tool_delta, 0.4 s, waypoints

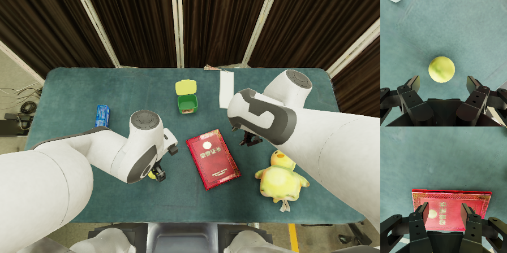R 188 728 259, -23 97 -10, 38 0 -92, 50. L -138 777 140, -10 98 -19, 61 -10 -79, 76. Camera 851, 0 93 38, 100 0 0

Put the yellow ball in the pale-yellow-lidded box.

R500500500500500500501 L507496537501500500460
